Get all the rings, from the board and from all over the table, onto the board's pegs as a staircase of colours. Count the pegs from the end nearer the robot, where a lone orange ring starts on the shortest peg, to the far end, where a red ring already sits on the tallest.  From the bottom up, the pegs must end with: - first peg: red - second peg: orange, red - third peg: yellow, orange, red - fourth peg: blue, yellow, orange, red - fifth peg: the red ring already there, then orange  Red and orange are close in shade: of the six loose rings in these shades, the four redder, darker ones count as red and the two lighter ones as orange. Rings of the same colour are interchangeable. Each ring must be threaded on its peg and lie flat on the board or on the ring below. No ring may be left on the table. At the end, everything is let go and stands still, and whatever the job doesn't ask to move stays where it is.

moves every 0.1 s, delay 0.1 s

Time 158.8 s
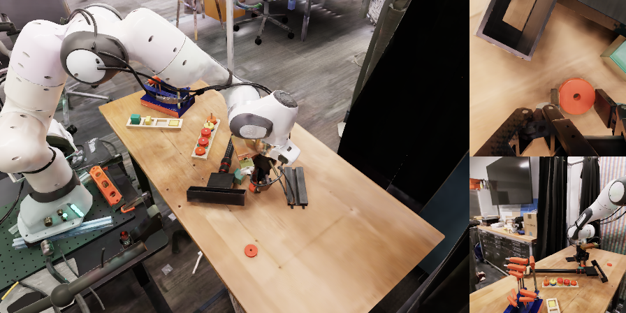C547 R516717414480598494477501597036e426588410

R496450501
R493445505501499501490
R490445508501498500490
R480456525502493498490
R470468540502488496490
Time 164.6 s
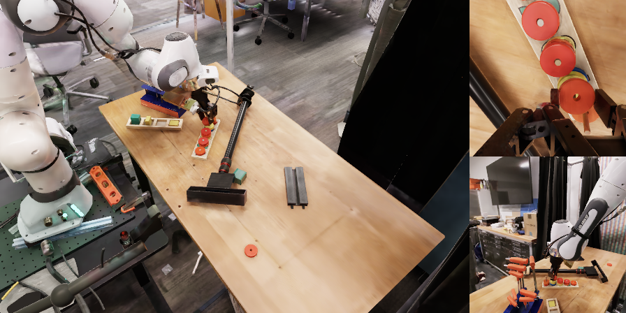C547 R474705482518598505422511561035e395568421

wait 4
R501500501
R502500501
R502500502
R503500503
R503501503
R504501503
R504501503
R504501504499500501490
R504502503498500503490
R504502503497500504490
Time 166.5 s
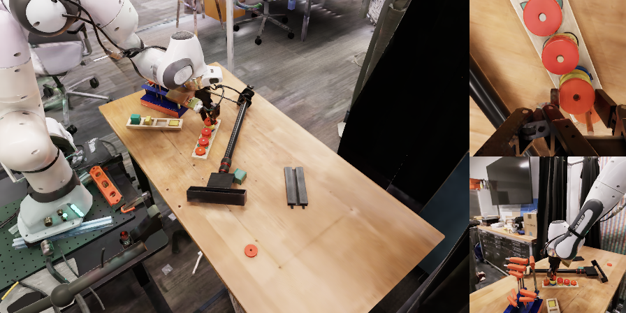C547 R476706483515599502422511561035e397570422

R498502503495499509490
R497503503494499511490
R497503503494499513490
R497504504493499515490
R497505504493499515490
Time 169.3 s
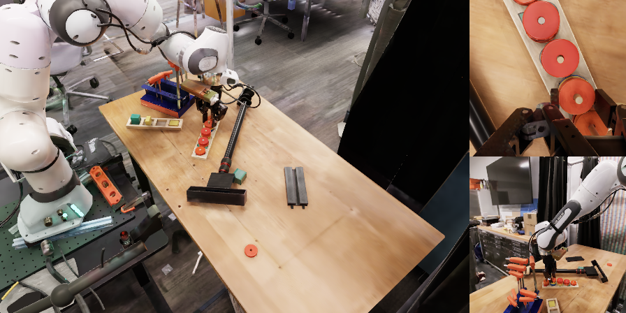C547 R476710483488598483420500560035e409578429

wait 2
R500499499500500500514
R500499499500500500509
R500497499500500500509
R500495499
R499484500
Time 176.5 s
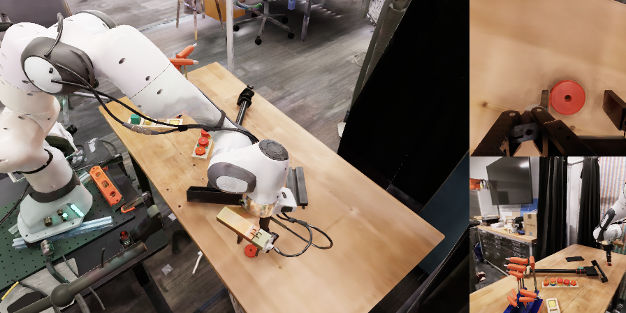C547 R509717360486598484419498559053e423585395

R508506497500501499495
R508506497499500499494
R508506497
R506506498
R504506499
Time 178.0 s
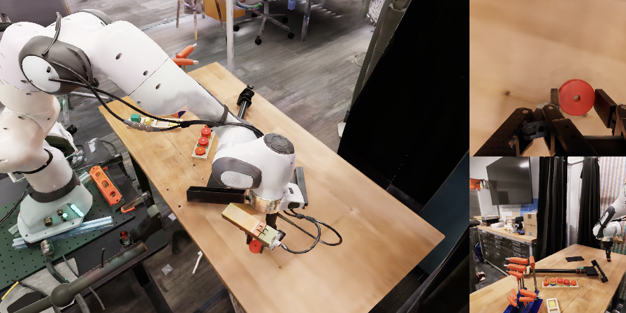C547 R514709358489598483420501560035e422583395

R477450536502499500490
R471464556503499499490
R463479577504500497490
R456488591505501496490
R454492596505501494490
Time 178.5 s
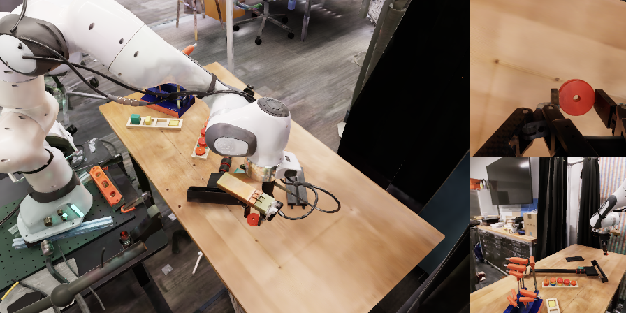C547 R511695373492599485419502559035e411575399

R452494596505501494490
R452493593505502493490
R452493591505502493490
R453493589506502493490
R454493588506502493490
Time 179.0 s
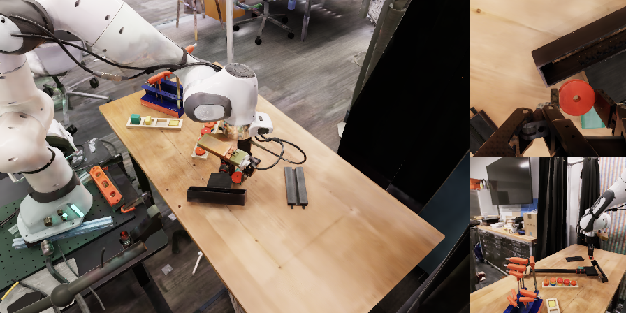C547 R501695410499600492419504558035e400568406

R455494587505502493490
R456494586505503493490
R456494586505503493490
R457495585505502493490
R458496584505502493490
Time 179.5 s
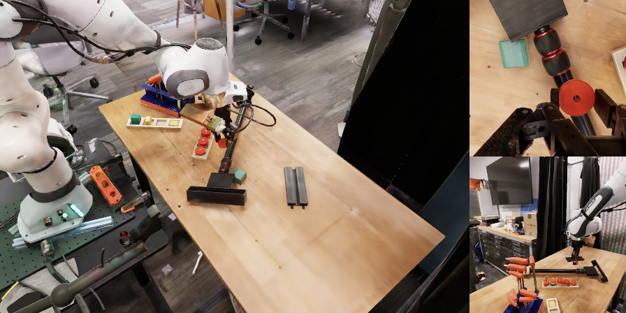C547 R490694442507600498419507559035e391565411

R459498583505502493490
R463506575504502493490
R467514566503502494490
R476523544501501495490
R484530528501501497490
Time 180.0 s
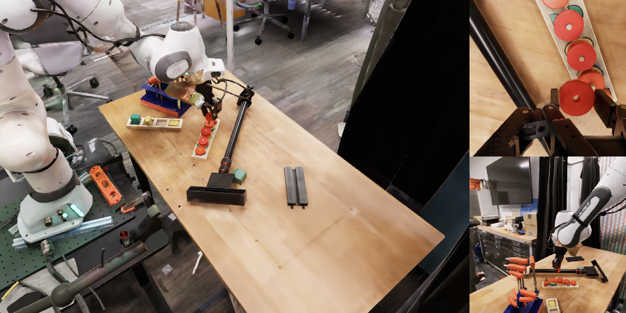C547 R477695478516599505421510560035e389566417

R491526511
R495520502
R496510498
R497503497
R497499496
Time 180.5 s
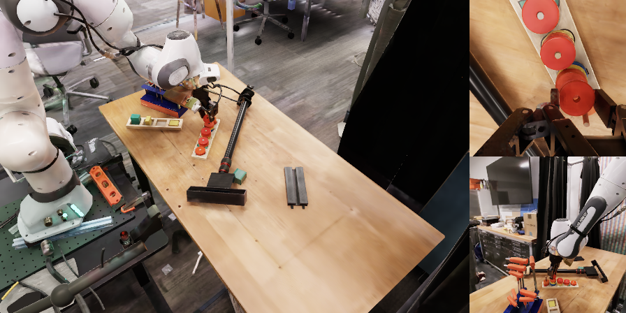C547 R475704483517598507421509561035e395568420

R497498496
R497498496
R497498496
R496498497
R496498497
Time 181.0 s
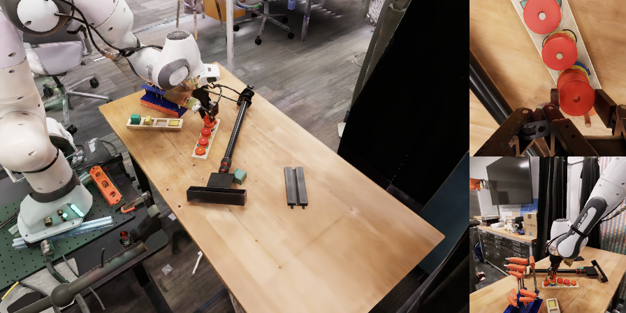C547 R475704483518598506421510561035e395568420

R496498498
R496498497
R497498497
R498498498
R499498499
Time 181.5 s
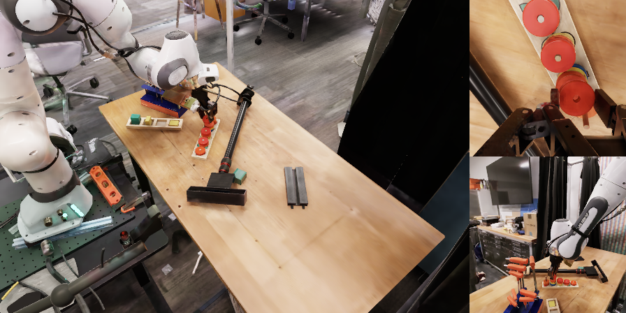C547 R474704483518598506421511561035e394568420

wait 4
R500502500
R501504500
R501505500
R501507500
R502509501
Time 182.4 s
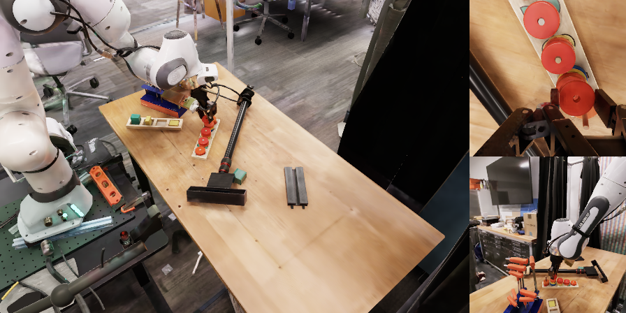C547 R474703482518598506421511561035e393568420

R502511502
R502510503
R502508503
R503507503
R503505503
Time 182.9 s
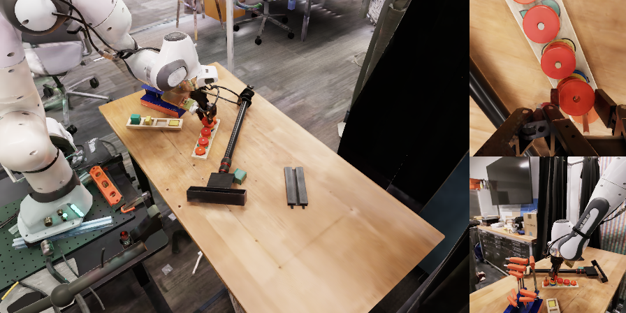C547 R474705482518598505422511561035e394568420

R503505503
R503505504
R503505503
R502504503
R502502502
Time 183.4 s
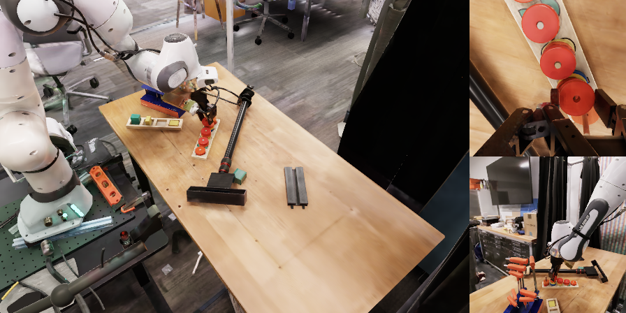C547 R474706482518598506421511561035e395568421

R503500502
R502499502
R502499501
hold
hold
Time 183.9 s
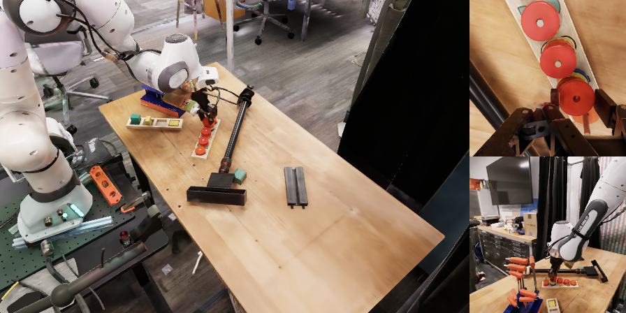C547 R474706482519598506421511561035e396569421

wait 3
R500500500
R501500501
R502500502
R502501502
R502501502
R502501501
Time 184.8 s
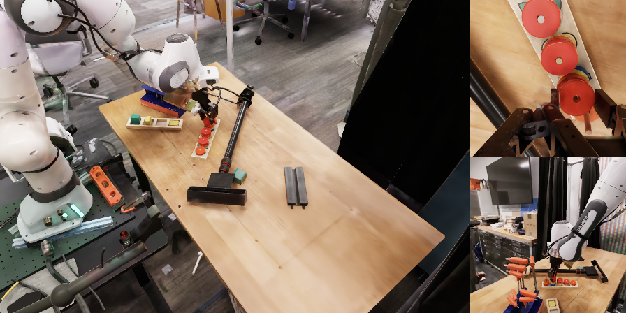C547 R475706483519598506421511561035e396569421

R501501501498501501490
R501501501497501502490
R501501501497500503490
R501501501497500503490
R501501501497500504490
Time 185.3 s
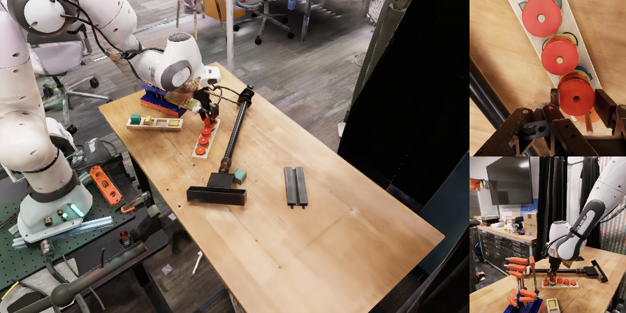C547 R475706483517598504422511561035e397569422

R500501501496500505490
R500502502496500506490
R499502502496500506490
R498502503497500507490
R497502503496499508490
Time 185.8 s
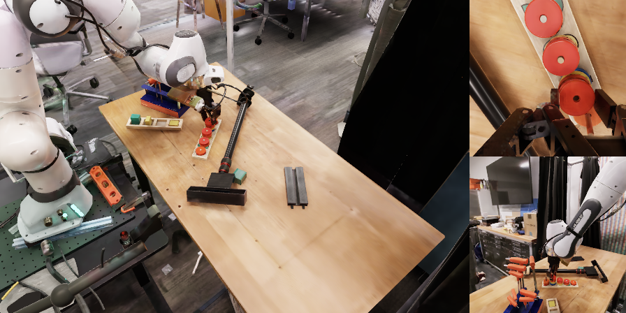C547 R476707483513599499422511561035e399570423

R497502503495499510490
R496502503495499512490
R496502503494499513490
R496502504494499514490
R496503504494499514490
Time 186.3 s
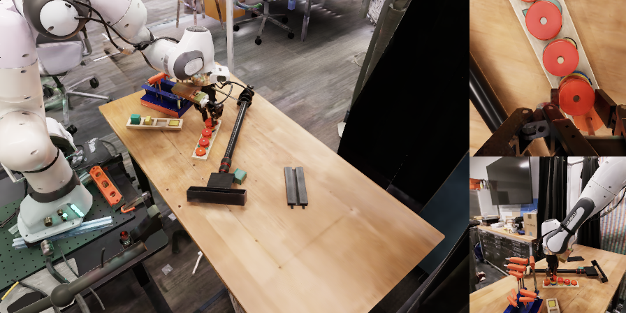C547 R476707482504599490421509561035e402572425

R496503506495498514490
R496503506496498513490
R496503507498498511490
R496502507500499508490
R495501507501499506490
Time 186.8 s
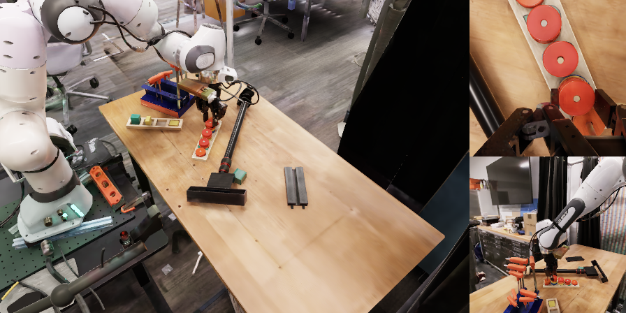C547 R477708481492598481421506561035e407576427

R494500507502499505490
R494500507502498505490
R494499507503498504490
R495500506502499504490
R496500503502499502490
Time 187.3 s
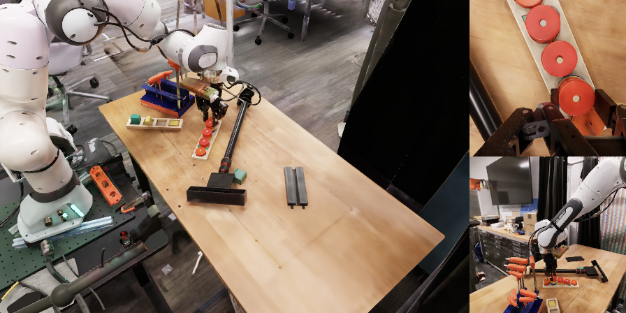C547 R476708482489598481420503560035e408577428

R497499501
R499499500
hold
hold
R500499498
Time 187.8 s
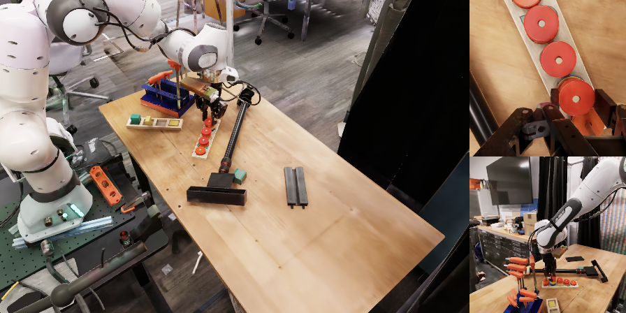C547 R475708483488598482420501559035e408577428

R500499498
hold
hold
hold
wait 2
R499499499500500500514
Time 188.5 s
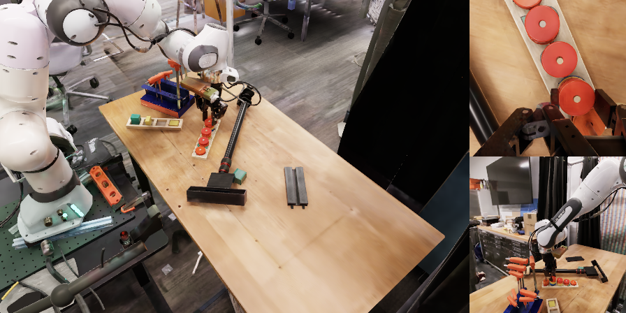C547 R476708483488598483420500560035e408577428

R499499499500500500509
R499497499500500500517
R499496499500500500511
R499486499500500500508
R499477499
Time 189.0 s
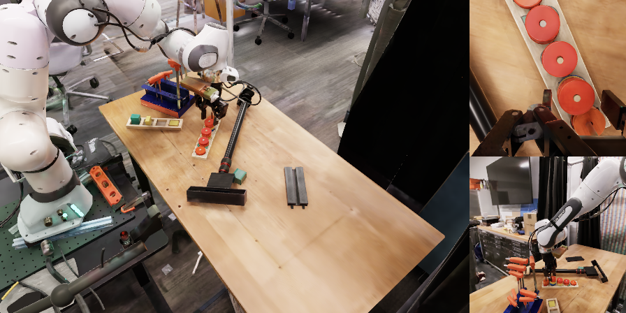C547 R476707483488598483420501560051e407577427

R498464498
R498454498
R498453499
R499456500
R500469500
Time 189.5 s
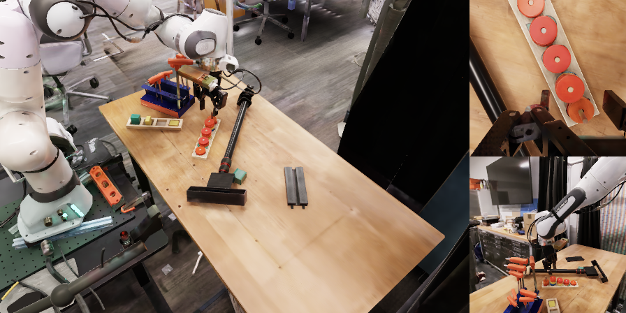C547 R475695483489598483420501559053e402573425

R500481500
R501492500
R501498500
hold
hold
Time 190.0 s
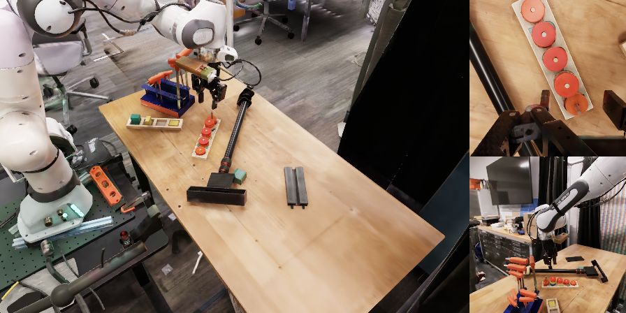C547 R475688482489598483420501559053e399571423

hold
R502499502
R502500502
R502501502
R502502502
R501502502
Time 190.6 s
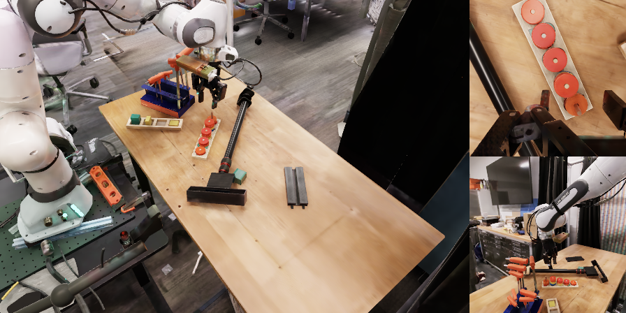C547 R475688482488598483420501560053e399571423

R501502501
hold
hold
hold
hold
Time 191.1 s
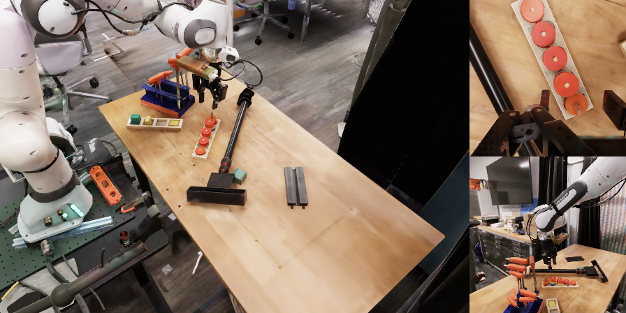C547 R476689483488598483420500560053e400571424

hold
hold
hold
hold
hold
